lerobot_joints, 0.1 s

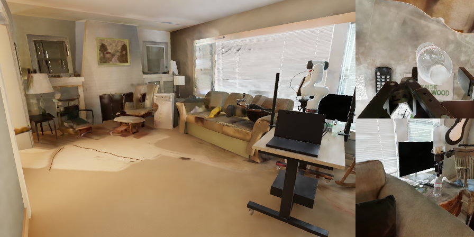R joints 5 18 11 -141 -4 152 19, 424 131 206, -13 0 -99, -1 100 0, 60. Camera -2720 -219 770, 77 60 -23, 61 -79 0
{"j1.pos": 4.5, "j2.pos": 18.3, "j3.pos": 10.6, "j4.pos": -141.2, "j5.pos": -4.3, "j6.pos": 152.2, "j7.pos": 19.4, "grip.pos": 68}

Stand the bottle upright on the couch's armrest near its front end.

{"j1.pos": 5.1, "j2.pos": 21.2, "j3.pos": 10.2, "j4.pos": -140.1, "j5.pos": -5.2, "j6.pos": 154.4, "j7.pos": 20.3, "grip.pos": 68}
